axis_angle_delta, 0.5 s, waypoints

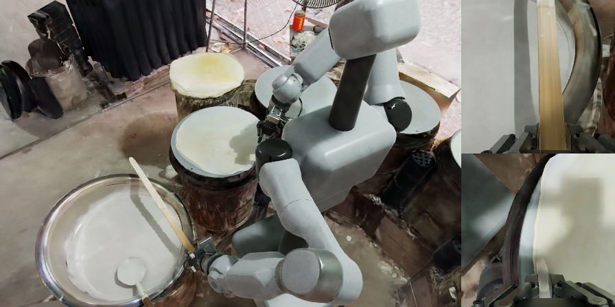R 272 67 818, 7 22 -97, 71 68 20, 10. L 52 476 697, 70 17 -70, 17 -98 -7, 26. Camera -415 549 1785, 57 -29 -77, -44 -90 1

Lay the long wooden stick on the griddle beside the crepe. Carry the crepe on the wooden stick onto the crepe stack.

right rotation: -0.29 0.60 0.74 0.1; gripper: 0.0
left position: -0.2 14.6 12.2; rotation: 0.21 0.03 -0.98 32.1; gripper: 0.0
